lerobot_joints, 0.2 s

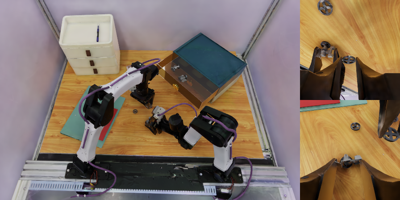R joints 49 111 25 71 -10 -4, 251 26 26, 48 84 -26, 87 -50 2, 45. L joints -35 127 111 -75 0 -95, 329 32 71, -3 2 -100, 86 -50 -4, 24. Camera -164 1 957, 51 2 -86, 3 -100 -1
{"right_j1.pos": 49.0, "right_j2.pos": 111.1, "right_j3.pos": 25.0, "right_j4.pos": 70.7, "right_j5.pos": -10.4, "right_j6.pos": -4.0, "right_grip.pos": 53, "left_j1.pos": -35.0, "left_j2.pos": 127.2, "left_j3.pos": 110.7, "left_j4.pos": -75.3, "left_j5.pos": 0.0, "left_j6.pos": -94.8, "left_grip.pos": 29}

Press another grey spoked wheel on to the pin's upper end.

{"right_j1.pos": 49.0, "right_j2.pos": 111.1, "right_j3.pos": 25.0, "right_j4.pos": 70.7, "right_j5.pos": -10.4, "right_j6.pos": -4.0, "right_grip.pos": 46, "left_j1.pos": -37.0, "left_j2.pos": 116.3, "left_j3.pos": 96.2, "left_j4.pos": -69.4, "left_j5.pos": -0.3, "left_j6.pos": -96.9, "left_grip.pos": 21}
